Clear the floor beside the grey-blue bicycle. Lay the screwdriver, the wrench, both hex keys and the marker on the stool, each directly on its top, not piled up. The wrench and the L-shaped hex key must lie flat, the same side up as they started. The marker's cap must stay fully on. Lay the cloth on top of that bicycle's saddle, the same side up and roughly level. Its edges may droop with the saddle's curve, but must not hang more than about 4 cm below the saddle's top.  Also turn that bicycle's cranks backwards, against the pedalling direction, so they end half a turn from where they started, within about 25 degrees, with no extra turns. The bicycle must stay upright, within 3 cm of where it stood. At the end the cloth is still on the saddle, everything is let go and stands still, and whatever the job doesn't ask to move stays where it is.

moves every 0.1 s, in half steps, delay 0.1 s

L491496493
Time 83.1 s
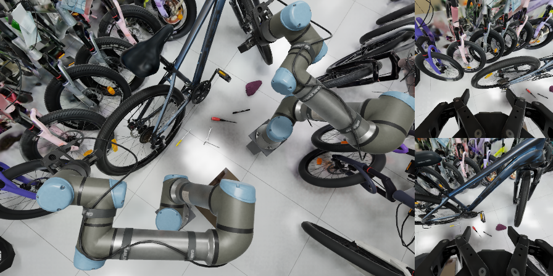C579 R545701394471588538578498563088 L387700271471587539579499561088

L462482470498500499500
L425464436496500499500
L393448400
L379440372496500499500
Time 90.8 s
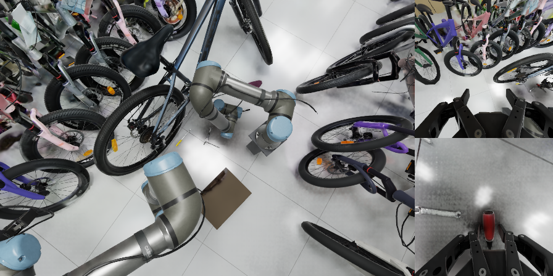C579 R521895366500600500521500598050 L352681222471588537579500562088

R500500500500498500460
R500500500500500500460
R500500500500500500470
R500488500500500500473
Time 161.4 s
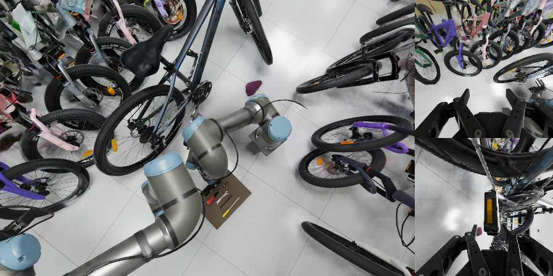C579 R496847345522528594503404528060 L352681222471588537579500562088

R511494476
R510494480
R509496482
R508494483
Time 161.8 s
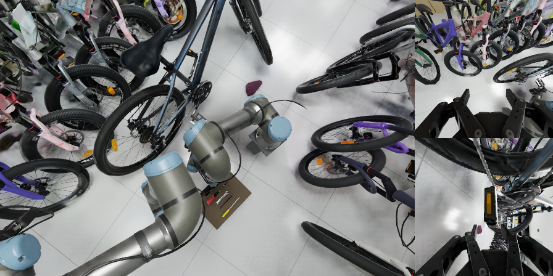C579 R498846341522528594503404528060 L352681222471588537579500562088

R507496485
R507494485
R506496487
R506496487
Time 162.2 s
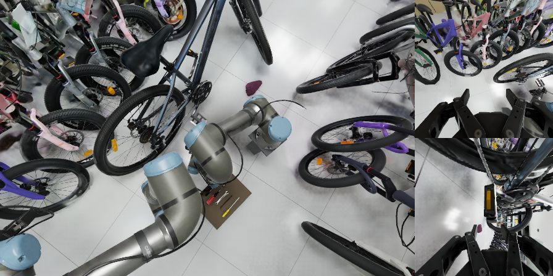C579 R499845338522528594503404528060 L352681222471588537579500562088

R505498491
R505496491
R505496491
R505496491
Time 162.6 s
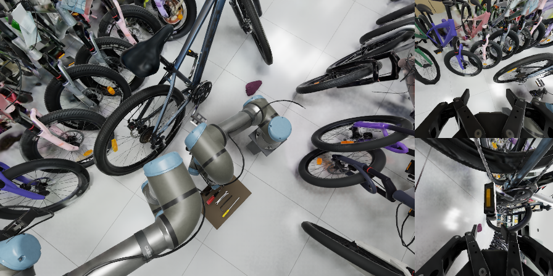C579 R500844337522528594503404528060 L352681222471588537579500562088

R503498492
R502498494
R502498494
R503498492
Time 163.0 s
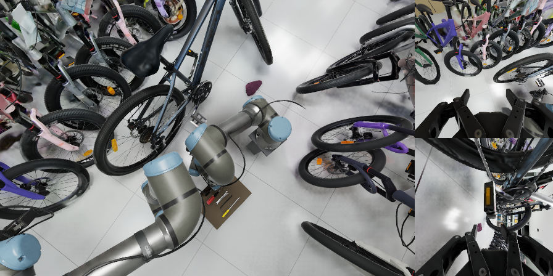C579 R500844336522528594503404528060 L352681222471588537579500562088

R503498492
R502498494
R502498494
R502498494
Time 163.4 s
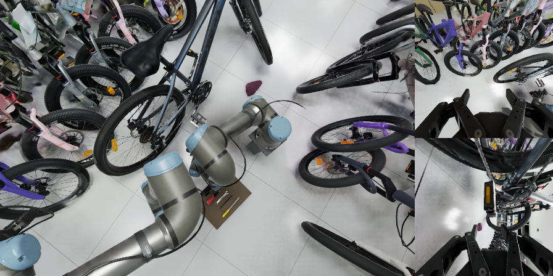C579 R501844335522528594503404528060 L352681222471588537579500562088

R502498494
R502498494
R502498494
R502498494
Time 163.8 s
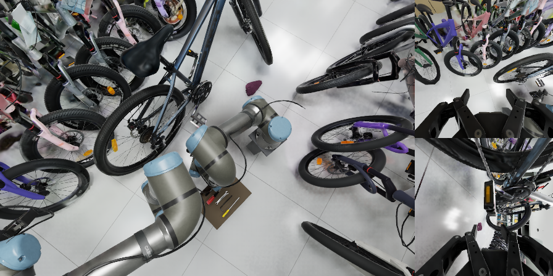C579 R501844334522528594503404528060 L352681222471588537579500562088

R502498497
hold
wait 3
R509496507496506502500
R536484531488526503500
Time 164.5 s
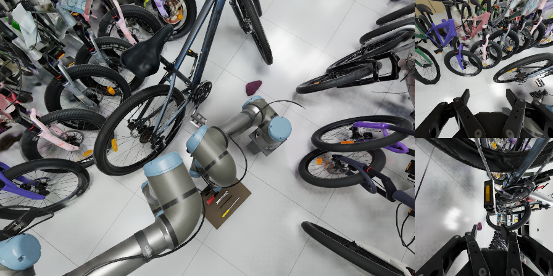C579 R501843333522528593504404528060 L352681222471588537579500562088

R574468561477550507500
R607456577469570511500
R627454575462580516500
R631456557458582518500
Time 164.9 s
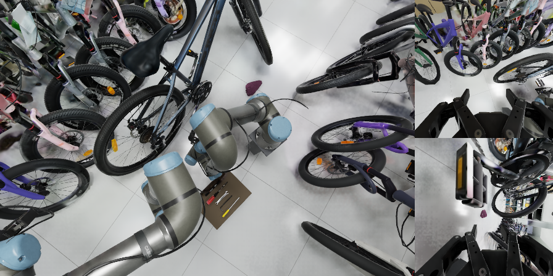C579 R516838344548543577519410538060 L352681222471588537579500562088

R618462537460574522500
R593470517467560520500
R558480507479538514500
R526492503489518507500
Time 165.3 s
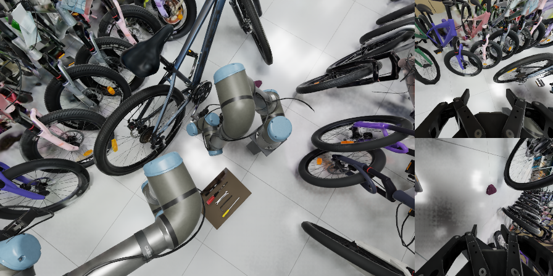C579 R536831350567564538548424543060 L352681222471588537579500562088

R507498501
hold
hold
hold
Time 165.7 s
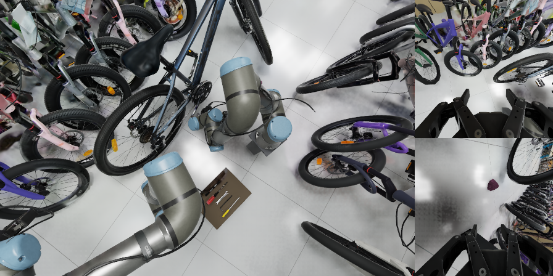C579 R538830350567566533552426543060 L352681222471588537579500562088

R502504501500502500500
R503514505496508502500
R507532513491518508500
R508548519484528513500
R511560524481536518500
R514568531477542523500
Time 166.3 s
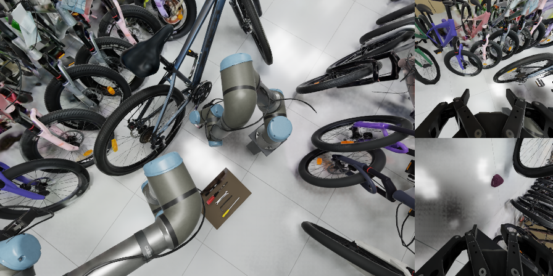C579 R539836352567572520561432540060 L352681222471588537579500562088

R512574540478548528500
R514578550477552533500
R515578558479554540500
R516574566481554544500
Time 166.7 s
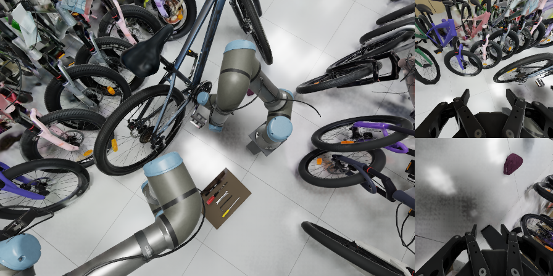C579 R541850360553584490583451527060 L352681222471588537579500562088

R520566574487552546500
R528558581491552547500
R536550587497550549500
R546540587503548548500
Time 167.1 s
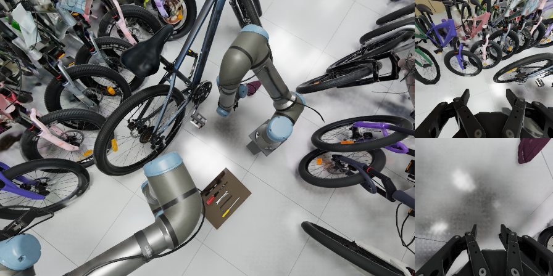C579 R544861374520594471598479499060 L352681222471588537579500562088

R553530585507542546500
R558522579511538541500
R561514571513534536500
R559510561515530530500
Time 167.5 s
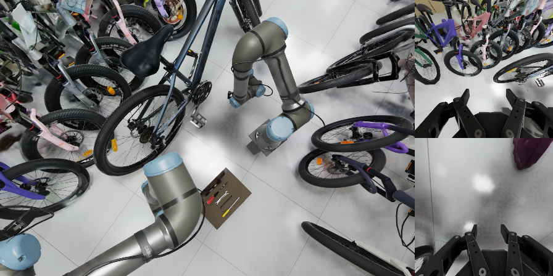C579 R554867389485595475596508472060 L352681222471588537579500562088

R553504546514524524500
R542502531510516516500
R528500517505510509500
R512502507502504504500
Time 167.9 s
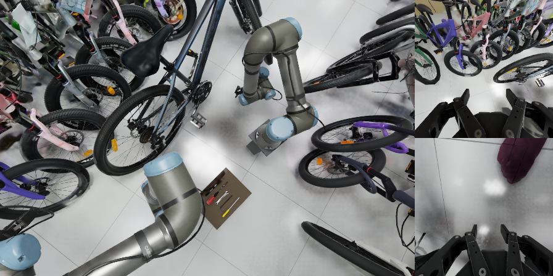C579 R563867397468594486589524460060 L352681222471588537579500562088

R503502502
hold
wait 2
R506506512503502502500
R519516540509510512500
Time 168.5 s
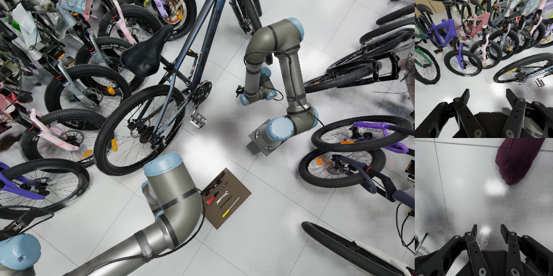C579 R563867398467593487588525460060 L352681222471588537579500562088

R544530580517522521500
R579540610526530531500
R616546622535536533500
R646546612542536531500
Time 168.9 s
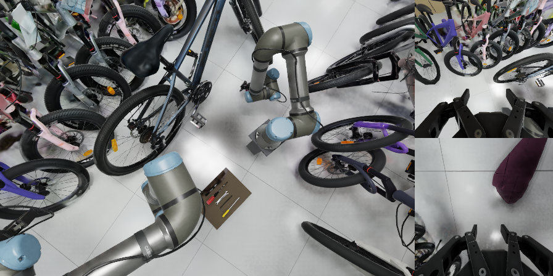C579 R573873413453588504577543452060 L352681222471588537579500562088

R660542591544536525500
R658536561542530518500
R636526534536524513500
R591518513522516507500
